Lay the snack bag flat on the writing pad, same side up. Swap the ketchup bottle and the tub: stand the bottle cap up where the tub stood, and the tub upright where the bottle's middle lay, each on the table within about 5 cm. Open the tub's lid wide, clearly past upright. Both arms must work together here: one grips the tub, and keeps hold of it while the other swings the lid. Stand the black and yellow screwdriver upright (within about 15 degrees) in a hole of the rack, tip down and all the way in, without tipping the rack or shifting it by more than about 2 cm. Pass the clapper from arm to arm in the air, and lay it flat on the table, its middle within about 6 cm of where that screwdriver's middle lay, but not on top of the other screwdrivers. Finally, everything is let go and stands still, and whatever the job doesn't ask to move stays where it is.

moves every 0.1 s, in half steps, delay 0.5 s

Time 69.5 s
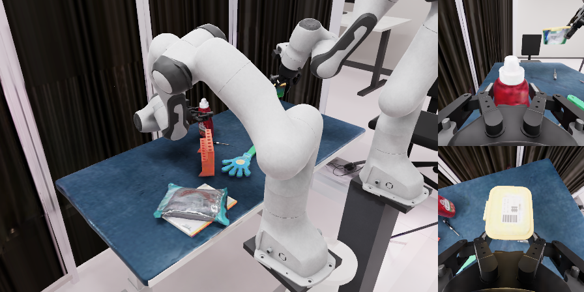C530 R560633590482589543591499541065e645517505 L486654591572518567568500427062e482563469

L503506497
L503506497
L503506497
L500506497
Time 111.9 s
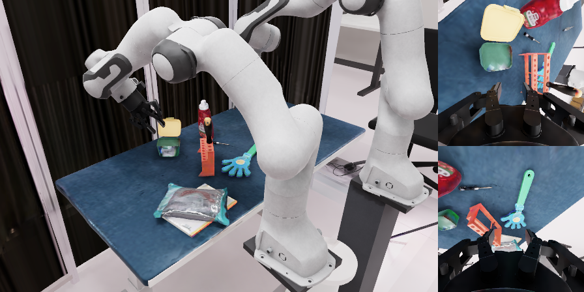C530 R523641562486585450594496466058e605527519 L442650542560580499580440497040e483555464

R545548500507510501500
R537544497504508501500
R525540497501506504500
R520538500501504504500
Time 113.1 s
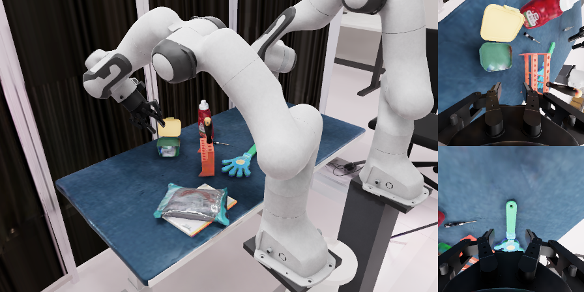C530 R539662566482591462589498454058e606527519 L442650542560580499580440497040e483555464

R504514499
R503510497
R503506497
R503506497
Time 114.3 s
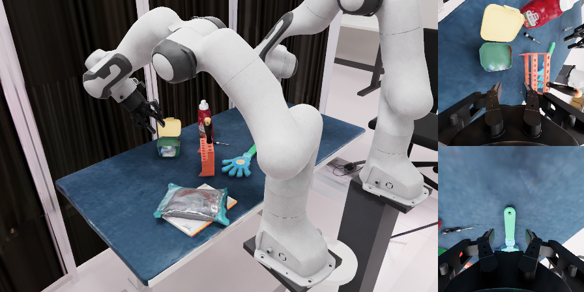C530 R540666566481591462588499452058e604528520 L442650542560580499580440497040e483555464

R494540494
R496542496
R497548497
R497544500
R494538503501498499500
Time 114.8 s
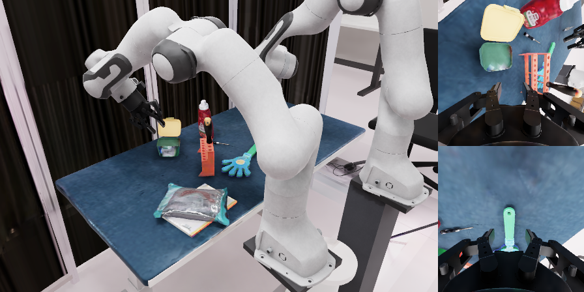C530 R540666566480590462588500452058e603529520 L442650542560580499580440497040e483555464

R493528504
R490524507
R489520509
R487520510
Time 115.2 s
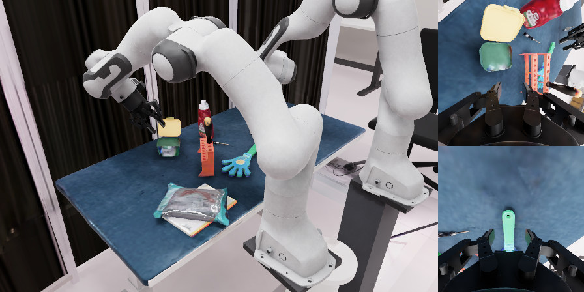C530 R540673565480590462588499452058e600531521 L442650542560580499580440497040e483555464

R487520510
R489520509
R489520509
R489514509
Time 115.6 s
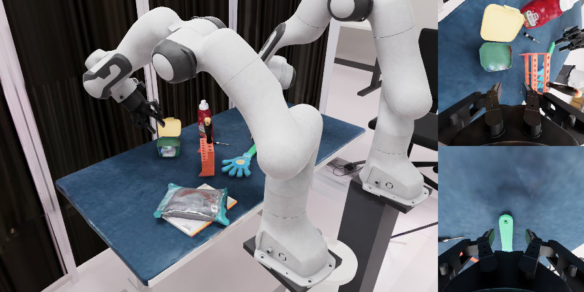C530 R541677564481591462588499453058e597533522 L442650542560580499580440497040e483555464

R487508510
R487504510
R487500510
R489500509
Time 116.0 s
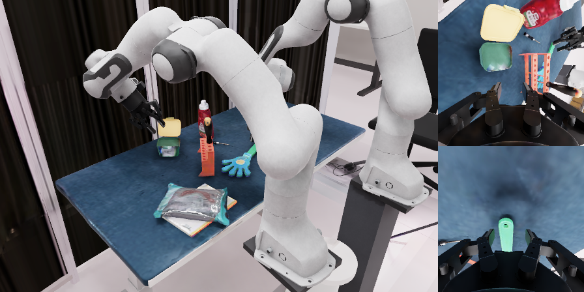C530 R541680564481591462588499453058e596534522 L442650542560580499580440497040e483555464

R489500509
R490500507
R493502504
hold
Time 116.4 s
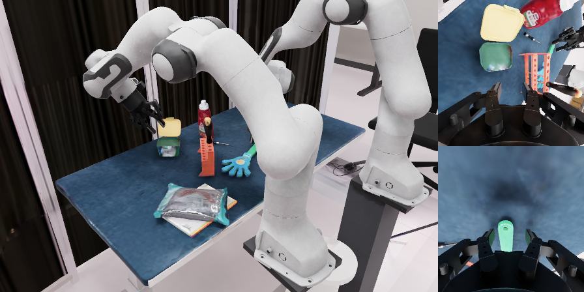C530 R541681564481591463588499453058e595535523 L442650542560580499580440497040e483555464

hold
hold
R500496497
R500496497
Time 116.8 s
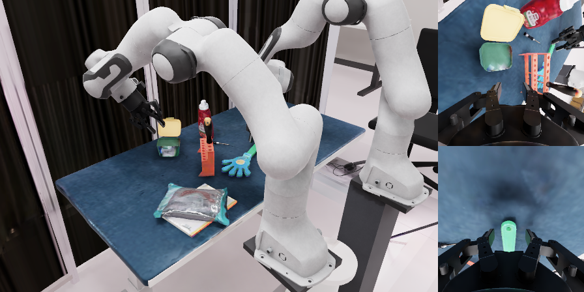C530 R539681565481591463588500453058e594535523 L442650542560580499580440497040e483555464

R500496497
R500496497
R501496499
R501496499
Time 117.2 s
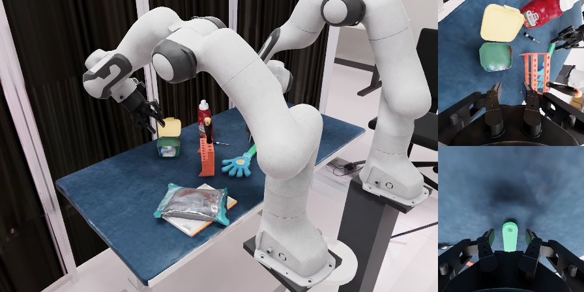C530 R539681565481591463588499453058e594536523 L442650542560580499580440497040e483555464

hold
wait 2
R501498499500500500460 L508472500500500503518
R501498499500500500460 L518444498501500504518
R501498499500500500460 L527418498503502506516
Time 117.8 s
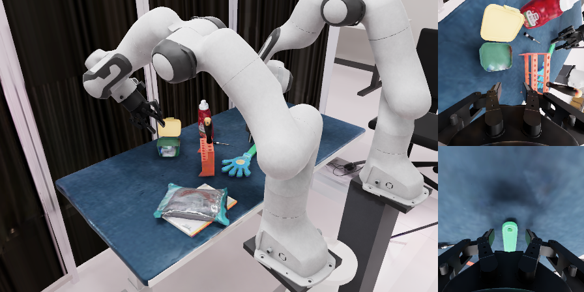C530 R539681565481591463588499453058e594536523 L442650542560580499580440497040e483555464

R501498499500500500460 L527422498503500506507
R501498499500500500463 L531418497504500504500
R501498499500500500471 L535416493503500503500
R501498499500500500472 L538412493504500501500
R501498499500500500472 L532428493
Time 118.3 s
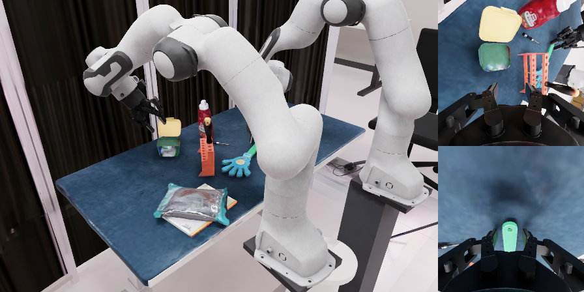C530 R539681565481591463588499453033e594536523 L444643542557582499582443496058e486551462

R501498499500500500472 L541428493504500501500
L551428491504500501500
L561422492504500504500
L551436494
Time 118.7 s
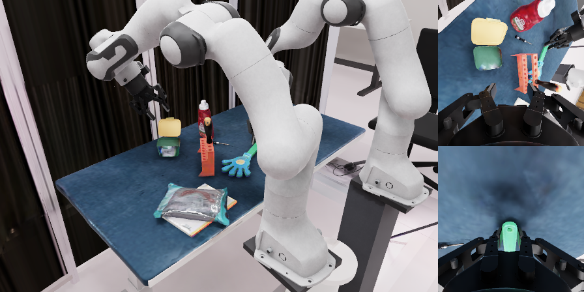C530 R539681565481591463588499453028e594536523 L446633542554584500584446495058e491544460

L561442492504500504500
L569448492506502506500
L581450492507502507500
L566462495507500507500
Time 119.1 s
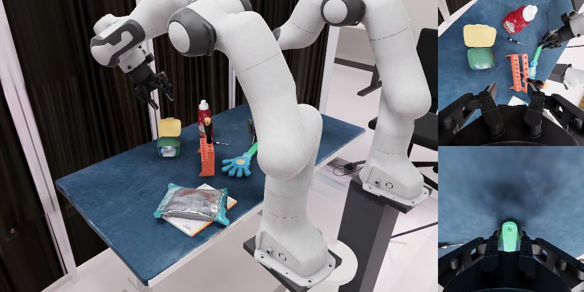C530 R539681565481591463588499453028e594536523 L453621542552586501585448493058e499536456

L572468495509500508500
L578472495510500510500
L589474495511502511500
L574480497510502510500
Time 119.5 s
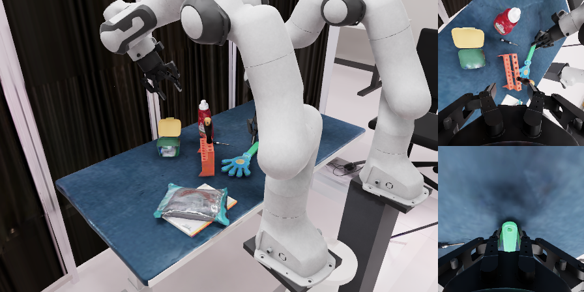C530 R539681565481591463588499453028e594535523 L461613541550587501586451491058e506530453

R500476500 L578482495510502510500
R500454500 L583486495511502511500
R501432501 L592488495511502511500
R503438500 L576490497510504510500
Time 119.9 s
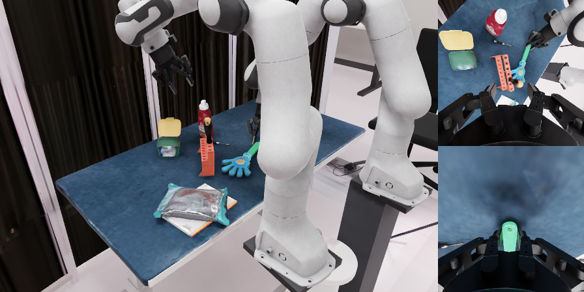C530 R539681565481591462588499453028e594535523 L471609540546589502588455489058e516524449

R507430499 L579492497510504510500
R513428496500498497490 L581492498511504511500
R517422494 L591494499511504511500
R516436496 L575494501510502510500
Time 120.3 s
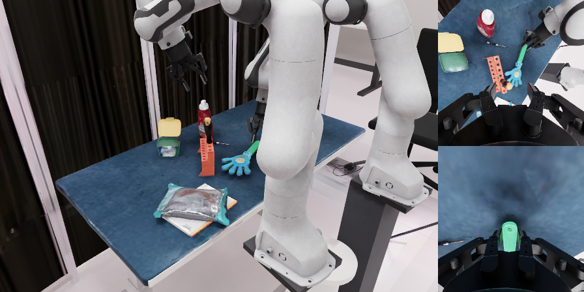C530 R539677565480590462588500453028e597533523 L483607539541591504590459487058e528520444

R527434496501496499490 L579496499511502511500
R538434495503494497490 L582496499511502511500
R549430495501492496490 L592498501511502511500
R540442494 L576496502511502508500
